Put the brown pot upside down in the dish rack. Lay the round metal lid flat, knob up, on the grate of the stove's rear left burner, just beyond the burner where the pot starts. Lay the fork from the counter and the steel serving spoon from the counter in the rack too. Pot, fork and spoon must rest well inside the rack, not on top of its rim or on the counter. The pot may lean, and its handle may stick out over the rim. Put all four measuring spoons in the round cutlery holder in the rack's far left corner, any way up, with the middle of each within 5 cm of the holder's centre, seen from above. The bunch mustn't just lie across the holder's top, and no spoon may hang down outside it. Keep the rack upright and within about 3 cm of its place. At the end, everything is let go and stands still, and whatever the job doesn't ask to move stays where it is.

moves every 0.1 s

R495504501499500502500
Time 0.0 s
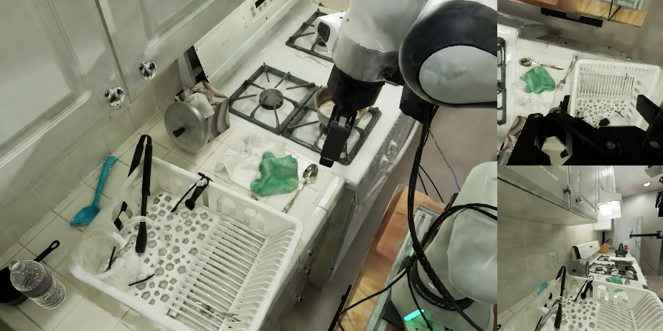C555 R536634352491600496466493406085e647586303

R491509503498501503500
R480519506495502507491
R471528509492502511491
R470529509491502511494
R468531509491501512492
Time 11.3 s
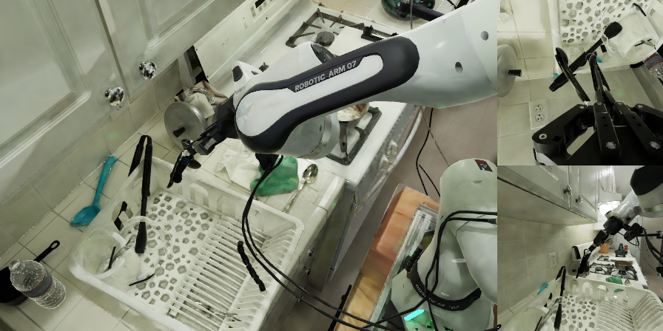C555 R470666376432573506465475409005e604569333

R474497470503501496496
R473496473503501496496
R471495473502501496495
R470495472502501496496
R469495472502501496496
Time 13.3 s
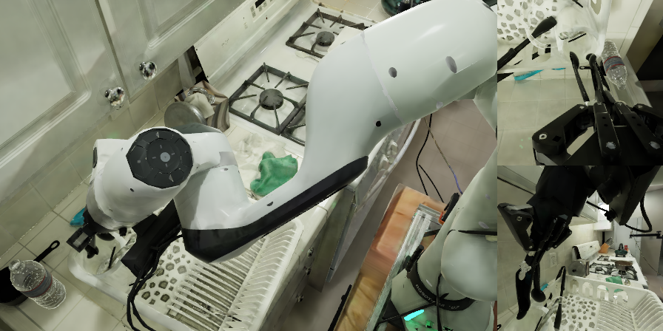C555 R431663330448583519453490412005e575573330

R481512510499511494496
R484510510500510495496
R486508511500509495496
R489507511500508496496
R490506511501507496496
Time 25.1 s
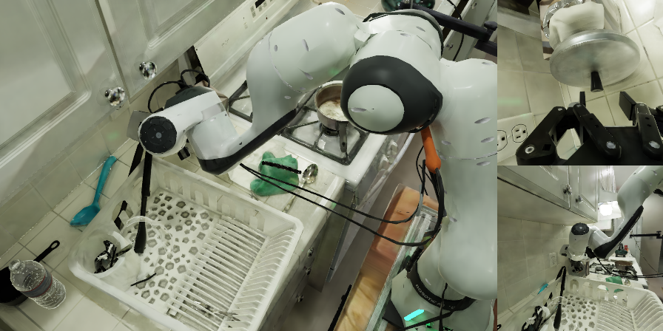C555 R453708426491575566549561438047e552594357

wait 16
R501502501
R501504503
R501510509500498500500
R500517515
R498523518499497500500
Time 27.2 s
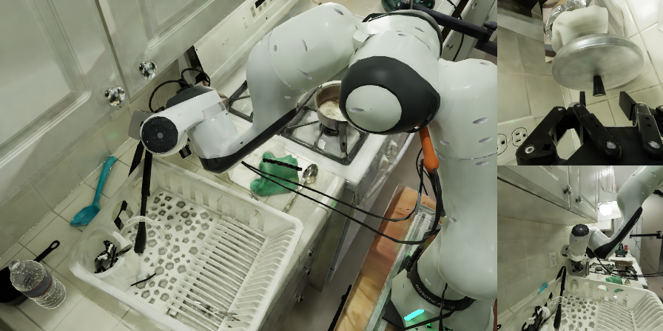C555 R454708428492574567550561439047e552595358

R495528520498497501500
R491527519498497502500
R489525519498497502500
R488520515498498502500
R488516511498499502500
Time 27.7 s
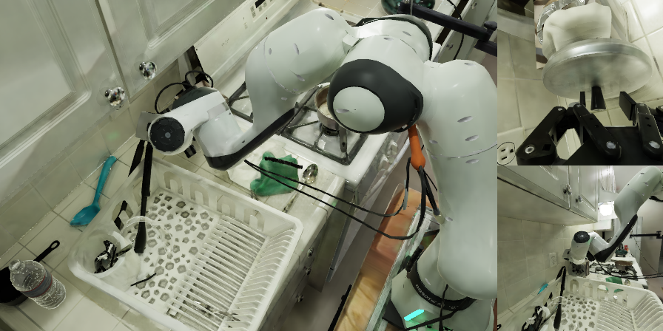C555 R455715433491574567552561440047e550598361

R488512507498499502500
R489509505499498502500
R490508504499498502500
R491507504498498502500
R491507504498499502500
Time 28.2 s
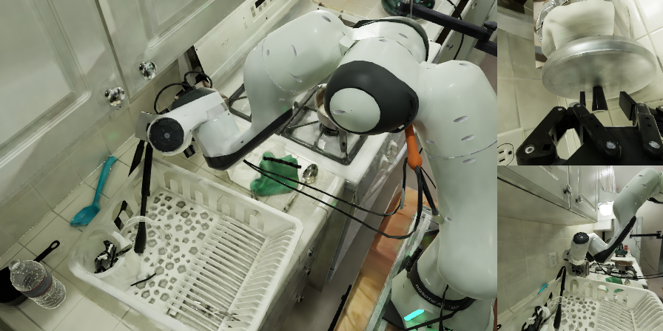C555 R454716434491574567552561440047e549600362

R491507504498499502500
R493507504498499502460
R495506502499499501460
R497503501499499500460
R499500500500500500467
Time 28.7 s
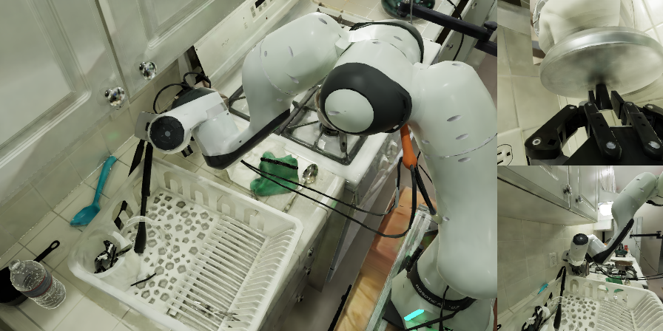C555 R452718435489575565551561439023e548601363

R500498499500500500476
R500498499500500500478
R501498499500500500478
R501499499500500500478
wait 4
R500496498
R500494497
R499487493
R499480490
R500474487
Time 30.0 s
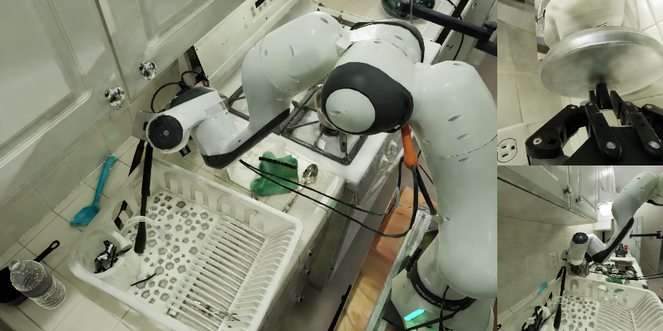C555 R450717434488575565551561440022e549601363

R502472486
R506477487
R509482488500502497490
R512489491500503497490
R513494493500503497490
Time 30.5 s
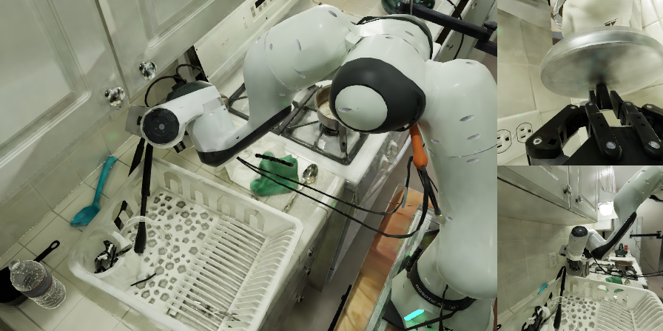C555 R448709431485575565551562440022e550598361

R512496494500503497490
R512497495501503497490
R511496496501503497490
R511496496501503497490
R509496496500502498490
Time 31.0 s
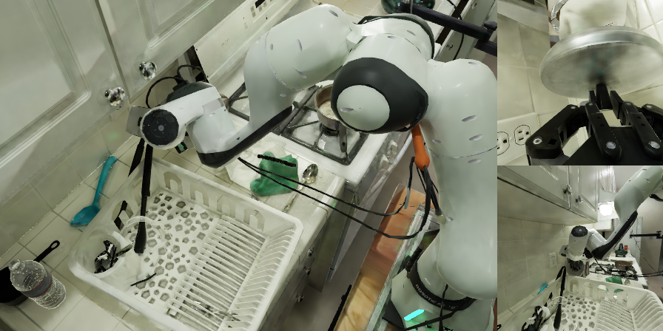C555 R449709431487575565551561440022e551597360

R506496497
R504498498
R502499500
hold
hold
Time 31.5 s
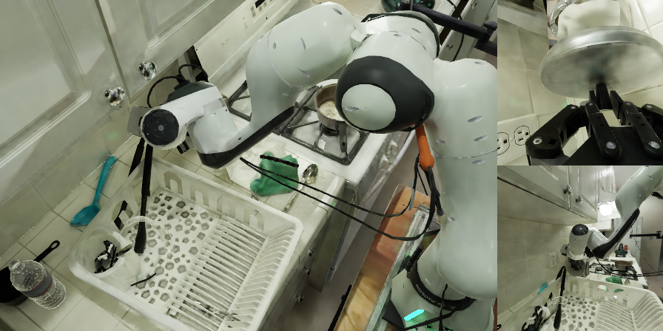C555 R451708430489575565551561439022e552595359

R499501501
R499501501
R499501501
R499501501
R499501501
R499501501
R499501501
R499501501
R499501501
R499501501
R499501501
R499501501
R498501501
R503498495499499500490
R508495490497498501490
R518489481495497502490
R527482472493496503490
R534477468492495503490
R539473464491494503490
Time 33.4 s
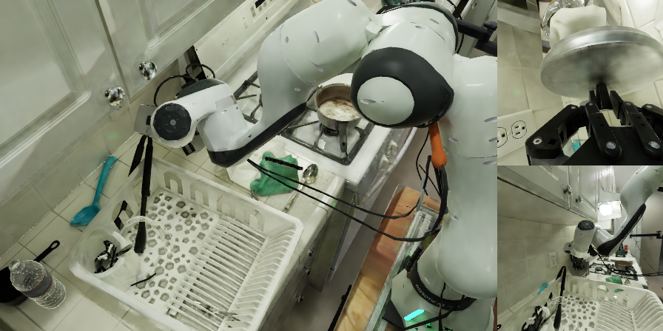C555 R455706424485578560552558438022e557590357

R542472462490494503490
R544473461490494503490
R535479469493496502490
R538481473492496502490
R541483474490496503490
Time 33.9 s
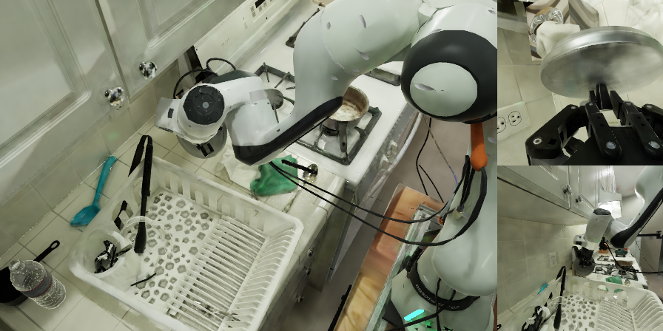C555 R467698415480584550554552434022e569580351

R537486479491497503490
R543487488490498504490
R546490494489499505490
R547496505488501506490
R547500515488502506490
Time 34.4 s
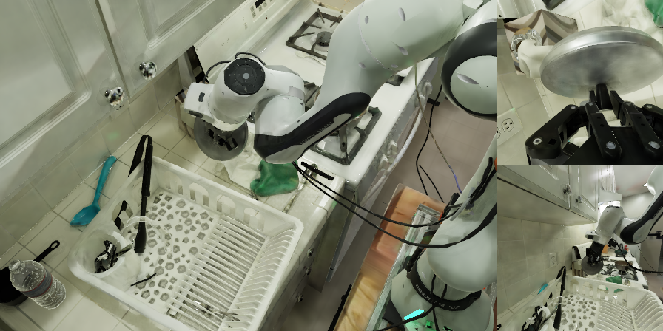C555 R481696414475590537552544427022e579575346

R538502515490502505490
R533505519491503505490
R528507522492503505490
R527509527492504505490
R519507521494503504490
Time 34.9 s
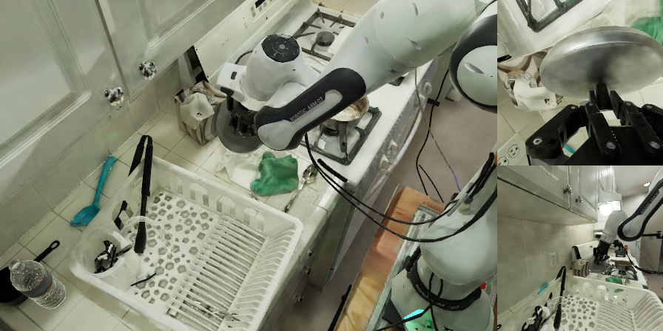C555 R494699424473593526545536418022e583574348

R518510524494503504490
R517513526493504505490
R519515531491504505490
R513512527493503504490
R511512530492503504490
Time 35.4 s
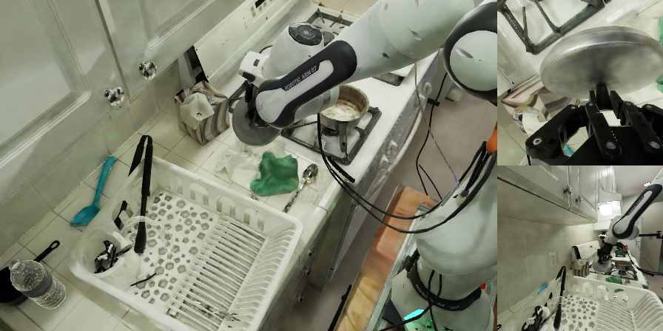C555 R504703434470593520538531413022e584575353

R510512531491503505490
R512512535489503506490
R507509529491502505490
R506510532491502506490
R504510534490502507490
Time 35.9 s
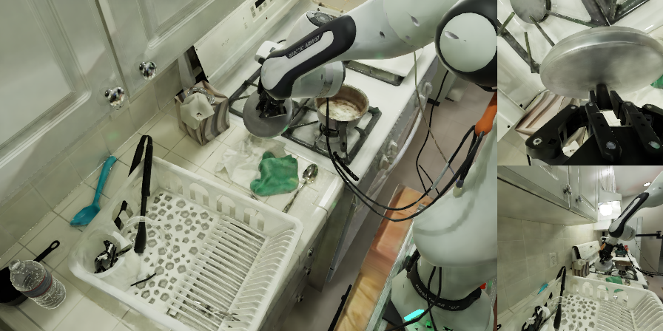C555 R511707445466593513532525409022e587579362

R505511539489503509490
R502508531491502508490
R501508535491501509490
R499508537490501511490
R500508543489501512490
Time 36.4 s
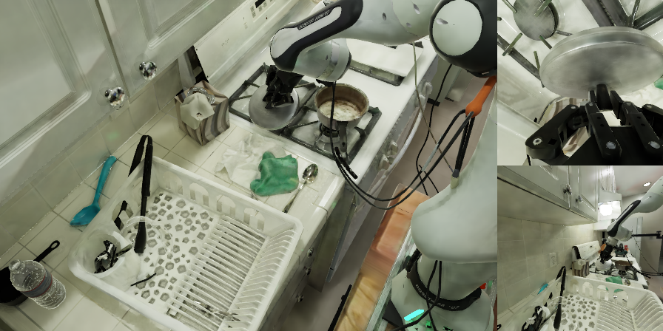C555 R515710457458591505527517405022e591585372

R498506535491501510490
R497507538491501512490
R495507540490501513490
R494506545489501515490
R494504538491500513490
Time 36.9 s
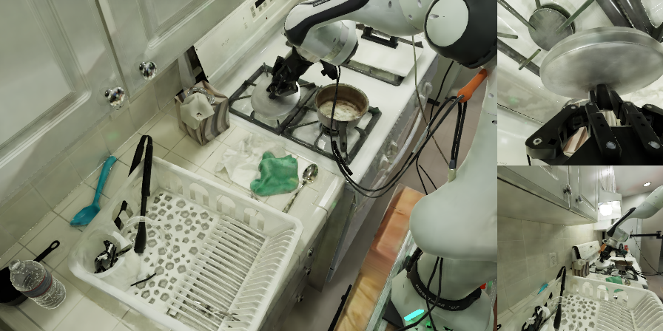C555 R518713470448585496523510403022e595594383

R495505541491500514490
R494506542491501514490
R494505543491501515490
R494504537492501513490
R495507533493500512490
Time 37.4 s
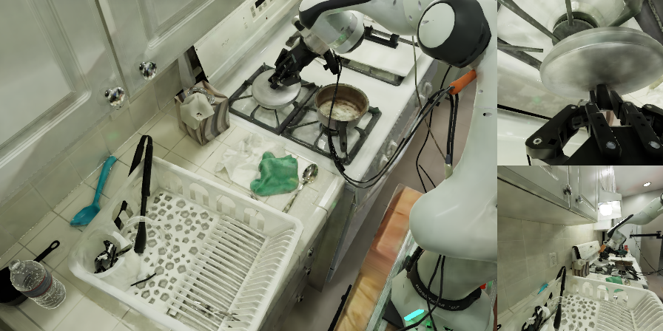C555 R519715483437577490520504402022e600606394

R494507528494500510490
R494507524495500509490
R494506521496500508490
R495507515496500506490
R495507510497500505490
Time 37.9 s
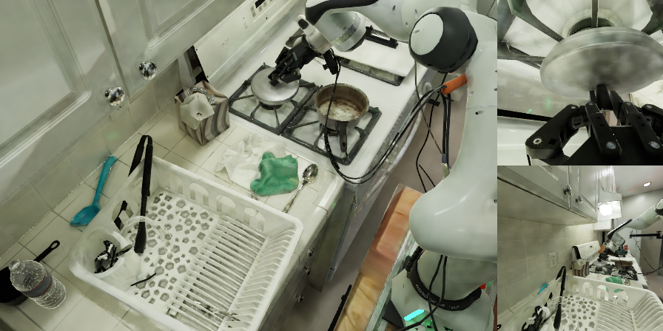C555 R519719490432572488519501402022e601616399

R495507506498499504490
R495507503498499503490
R495506502498499503490
R496506501
R496504501
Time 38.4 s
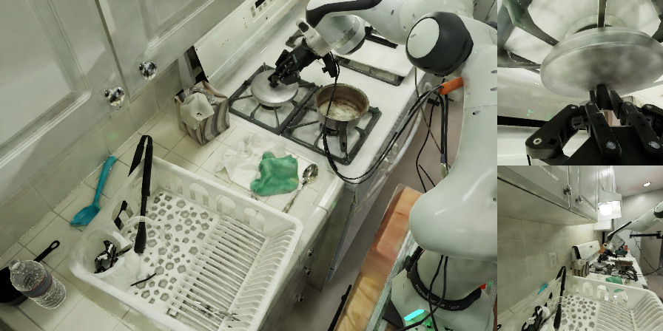C555 R519722491430571487519500402022e601619401

R496501500
R496500500
R496500500
R496500500
R496500500
R496500500499499501521
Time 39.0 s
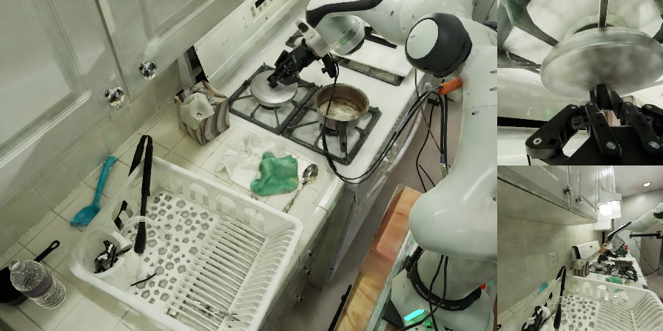C555 R519722491430570486519500402022e601620401

R498500500500499501521
R499500500500500500521
R500500500500500500513
hold
hold
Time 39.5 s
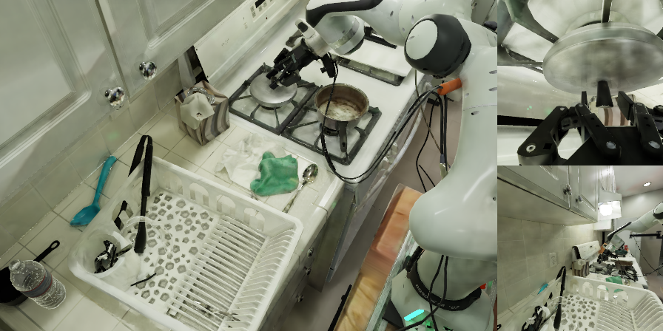C555 R518722492429569486519500402043e601621401

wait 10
R506496500
R511490501
R519482498499501498500
R525473493498502496500
R520474477495505491500
R513479460492508486500
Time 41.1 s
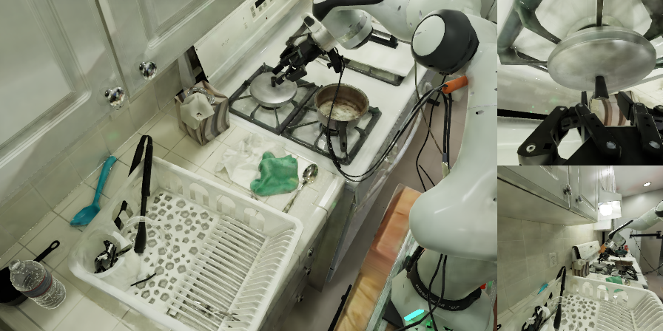C555 R523717492430570486517497401043e602617399

R507487456492507486500
R504492451492509483494
R505495450493511481494
R507497455494511482500
R507495453495511481500
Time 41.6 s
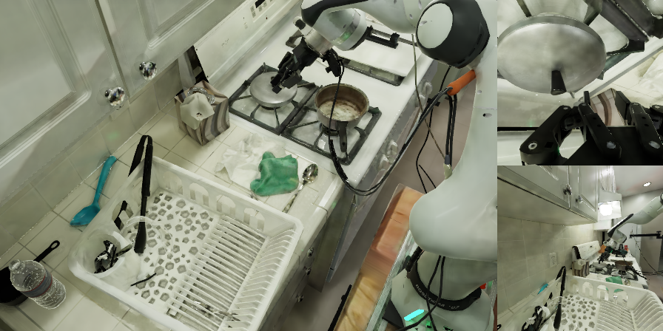C555 R520714476440578483507484402037e598603392

R508494451494512480500
R510495457495511482500
R509495455495511481494
R509495453495511480494
R509495459496510482500
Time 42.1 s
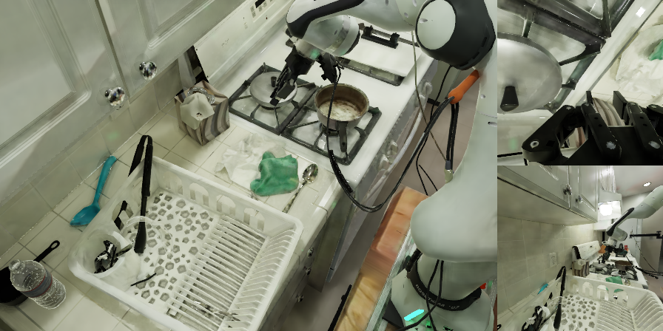C555 R519713460454586479492473404031e592593383

R508494457496511482500
R508494456496512481500
R509495462497511483500
R507495458496511482500
R506495456495511482500
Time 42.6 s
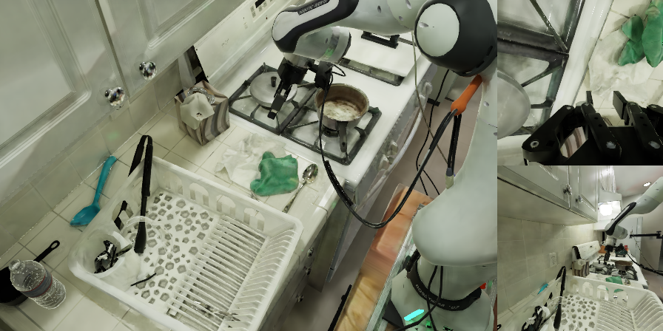C555 R518712446468592476476468409031e587587374

R507495461496510484500
R507495457495510483495
R507494455494511482495
R508494461495510484500
R506495459495510483500
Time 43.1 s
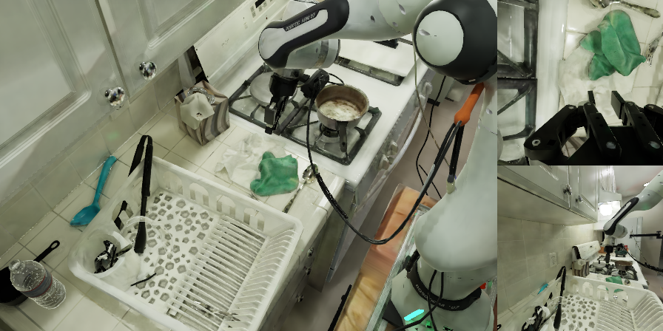C555 R517712431482594470460465415026e584583368

R506496456494511482500
R506496463495510484500
R505497461495510484500
R505498458495511482500
R506498465496510484500
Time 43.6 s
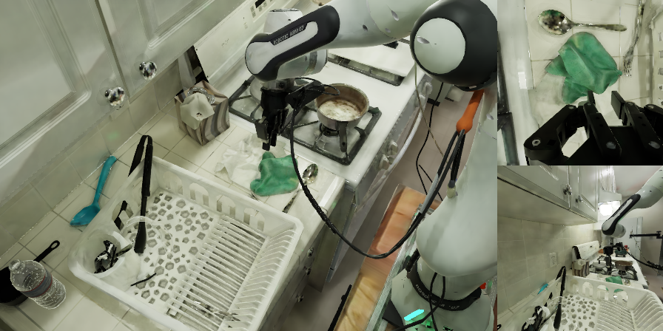C555 R515713415495592462444466424026e581582365

R505498462496510483500
R504497459495511482500
R506497466496509485500
R504499463496510484500
R504501461495511482500
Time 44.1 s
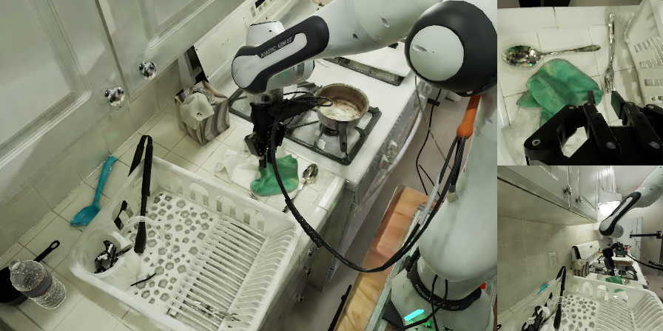C555 R514713401506588454430470435026e577582363

R505502468496509484500
R503508469496509483500
R502512473495508483500
R502514477495508484500
R500516482495507485500
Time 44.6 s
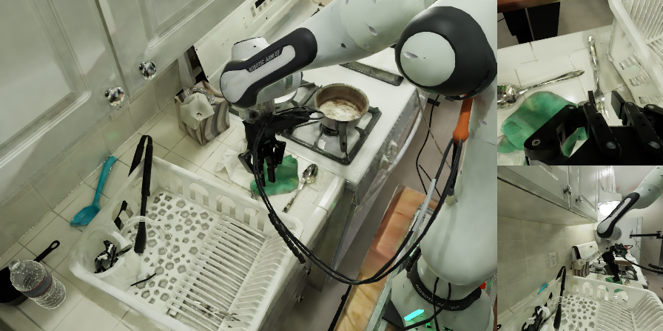C555 R514715388516582445420478444026e574584363

R499515488496506487500
R498514492497505488500
R498512495497504490500
R498510496498503491500
R499508498499503492500
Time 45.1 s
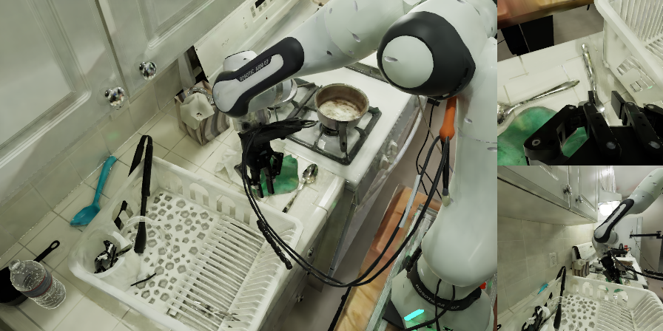C555 R513720383521577440415483450026e569588367

R499507498499503492500
R499506498499503492500
R499506497499502492500
R499505499500502494500
R500504501500501495500
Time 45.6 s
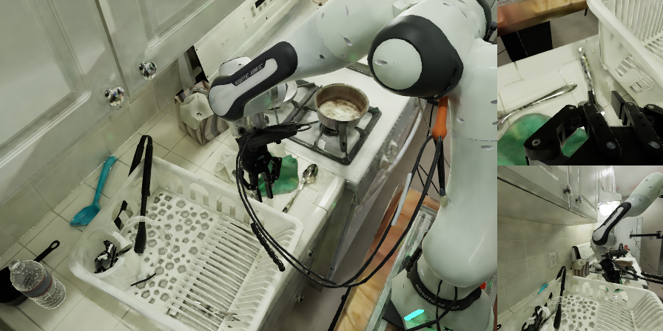C555 R513722381523574437413486452026e567591369

R500502503501501496500
R501501504501501496500
R501500503501501496500
R501500503501500497500
R501500503502500497500
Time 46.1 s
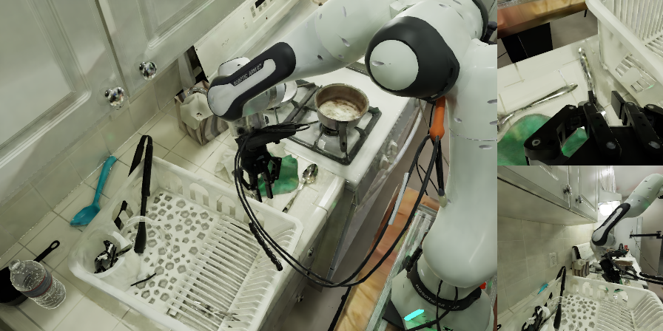C555 R513722381524573436413488453026e567592370

R501501502
hold
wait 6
R500502498
R501505496
R503512492
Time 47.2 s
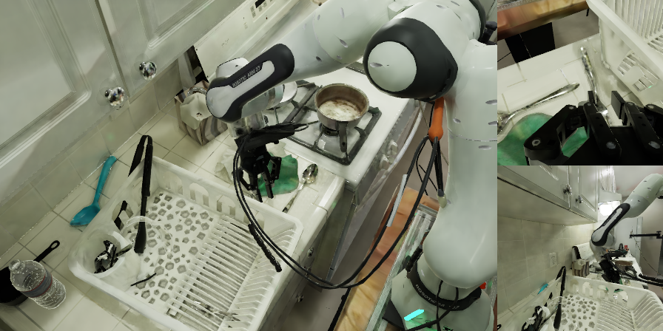C555 R513722381526574437412491453026e566592370

R505519487
R506525484
R506528483
R506526485
R505522488
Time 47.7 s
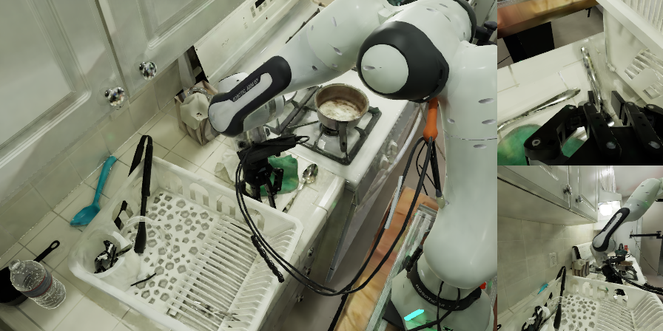C555 R515730377527572437412491452026e564594371

R503515492501501503500
R502511494501501503500
R500507496501500503500
R499505497502500503500
R499504498502500503500
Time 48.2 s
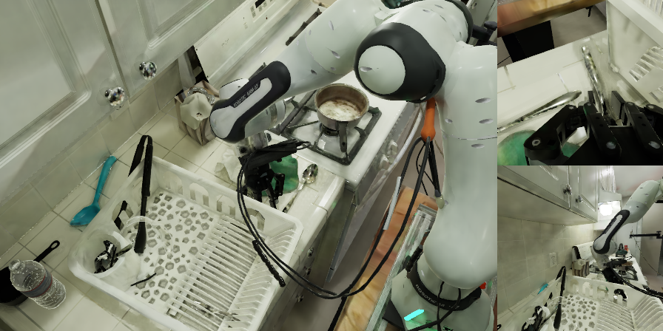C555 R516732375528572436412492452026e564595371

R499504498502500503500
R500504498502500503500
R500504498502501503500
R500503498501500503474
R500500497500500502474
R500498498500500502478
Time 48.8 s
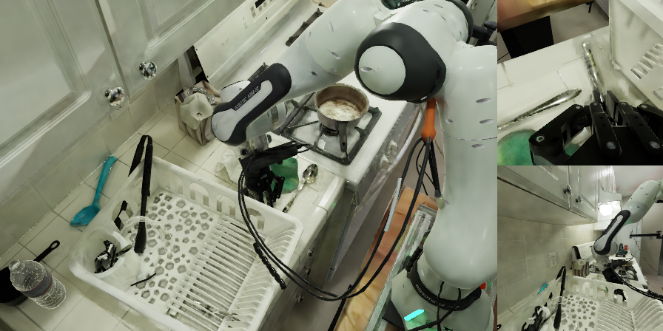C555 R516734375527574438413491452011e564595371

R500498498500501501488
R499498498500501501491
R499498498499501501491
R499498499499501501491
R499498499
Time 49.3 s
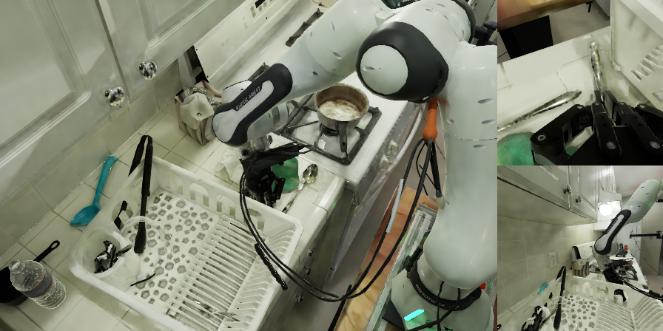C555 R516734375526574438413490452009e564594371

R499498500
R499498501
R499498501
R500494503
R501490504
R505479510
R509469514
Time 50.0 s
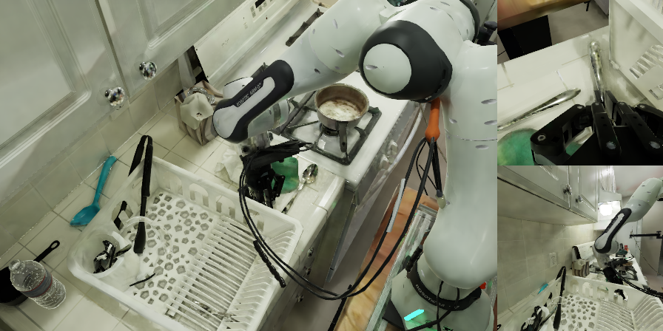C555 R516731376524575438412489453009e565592370

R514459519
R518454523
R519453524
R519455524
R516465519
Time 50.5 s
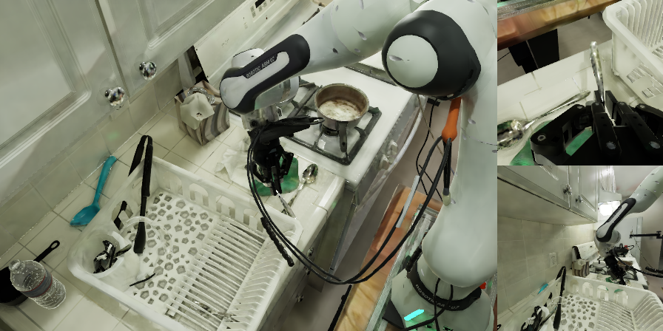C555 R520716384522575438412488454009e571586365

R513475515499498498491
R509486509499498497491
R507494506499497497491
R506497504499497497491
R506499504499497497491
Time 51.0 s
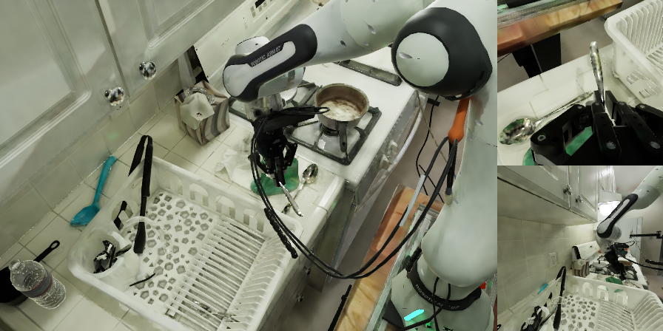C555 R522711385522575438412488455009e574584364

R506499504499497497491
R505499504499497497491
R505499505499498497491
R503501505
R501502504
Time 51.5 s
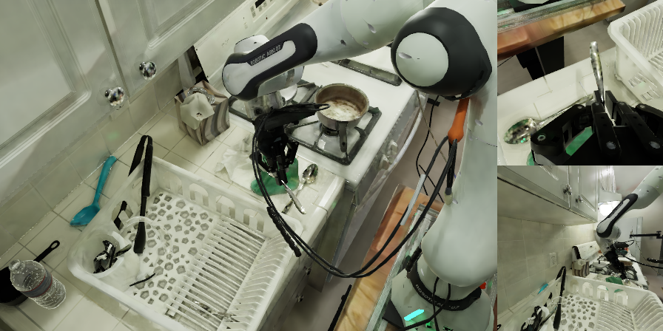C555 R523710386525574437413489453009e573584364

R500504503
R499503502
R499502501
hold
hold
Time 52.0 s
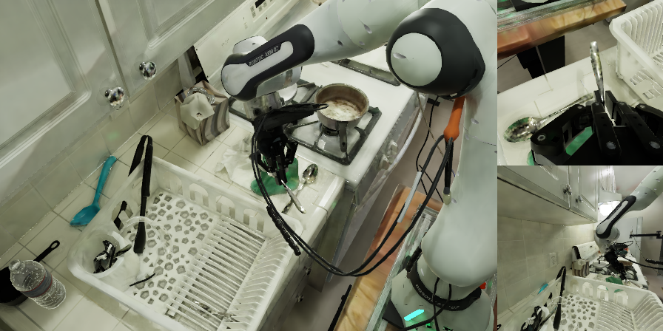C555 R523711387525573437413489453009e573585365

hold
hold
hold
hold
hold
hold
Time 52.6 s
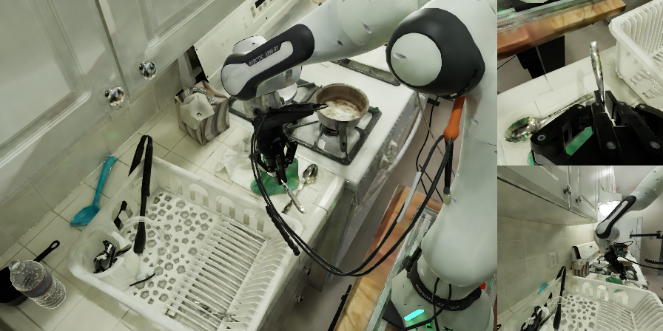C555 R523711387525573437412490453009e573585365

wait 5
R504491501
R507483503500501498491
R510469503499504497491
R511458504499507495491
R501464490500509496491
R489474475500511498491
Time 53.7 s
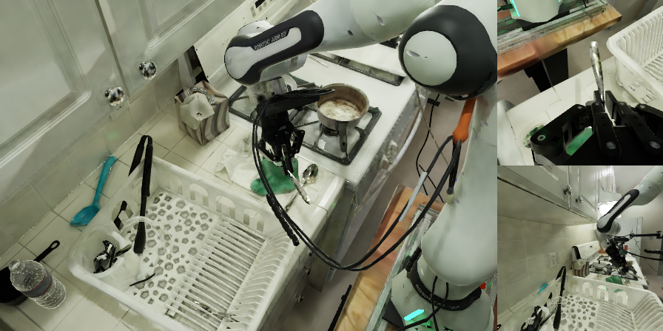C555 R525700387525572435409494458009e576582361

R482485467500511500491
R479493457500510500491
R477497454501511500491
R475500453502511501491
R474501453503512501491
